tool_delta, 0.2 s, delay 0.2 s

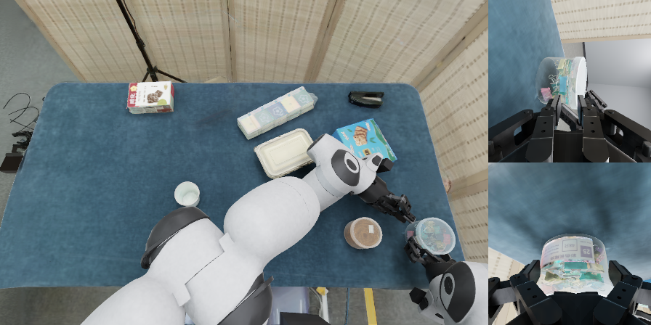R 511 778 37, 28 74 61, -91 0 43, 82. L 444 746 117, 78 29 -56, 24 -96 -17, 22. Camera 821, 0 94 35, 100 0 0

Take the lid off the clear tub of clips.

R507500507500501500494 L503500510500501500499
